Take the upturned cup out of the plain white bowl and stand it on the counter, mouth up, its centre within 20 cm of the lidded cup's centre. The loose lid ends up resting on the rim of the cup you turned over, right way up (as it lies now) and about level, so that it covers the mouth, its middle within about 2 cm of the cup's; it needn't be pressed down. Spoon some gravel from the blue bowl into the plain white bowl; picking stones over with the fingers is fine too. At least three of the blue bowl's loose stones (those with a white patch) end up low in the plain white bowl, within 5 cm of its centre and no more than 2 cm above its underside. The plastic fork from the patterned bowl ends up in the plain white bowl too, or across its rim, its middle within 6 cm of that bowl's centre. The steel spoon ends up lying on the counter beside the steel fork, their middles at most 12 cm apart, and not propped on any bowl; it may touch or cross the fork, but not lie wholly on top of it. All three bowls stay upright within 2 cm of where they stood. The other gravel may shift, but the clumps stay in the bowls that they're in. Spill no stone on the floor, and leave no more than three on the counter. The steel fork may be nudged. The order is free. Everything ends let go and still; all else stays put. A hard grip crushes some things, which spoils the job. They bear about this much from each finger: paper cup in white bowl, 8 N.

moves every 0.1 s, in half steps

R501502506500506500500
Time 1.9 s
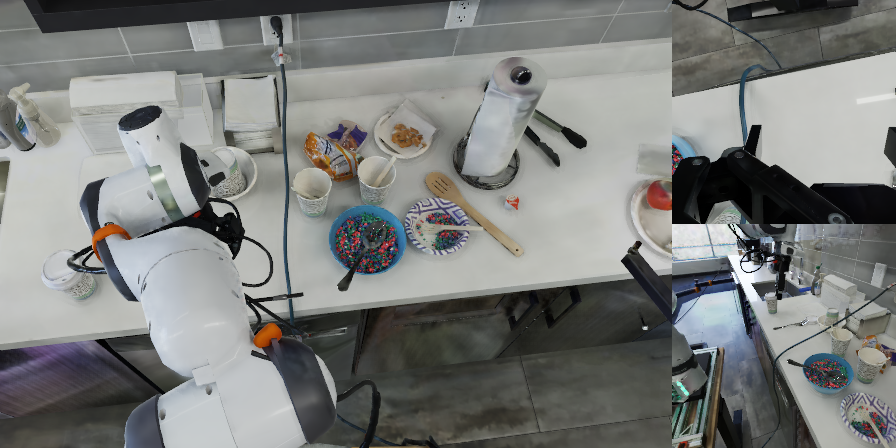C563 R448762367519596479402520507088e480659276

R500504510498512502500
R501508524498526502500
R499512537497540507500
R498514549496550509500
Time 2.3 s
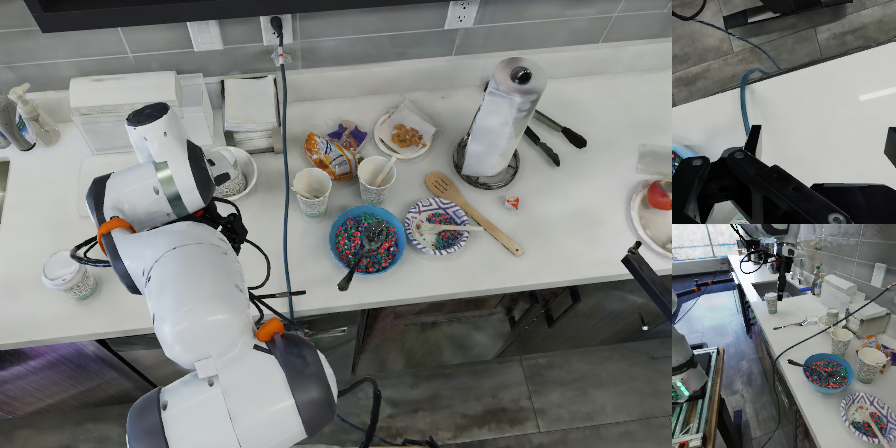C563 R449763369516596477404520518088e480659279

R497516558494556511500
R496518562494558513500
R494518562494558513500
R492516563494558513500
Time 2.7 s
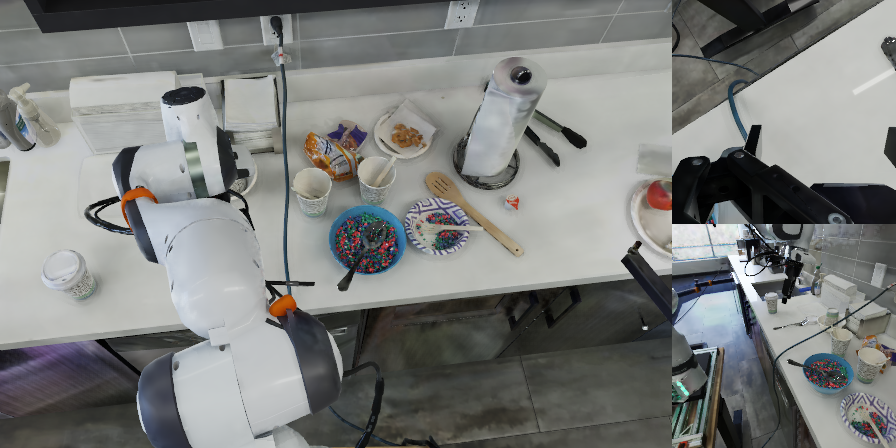C563 R450766377504596472411516543088e481661286

R492514561494558513500
R492514561495560515500
R494512562495560517500
R496512562495558517500
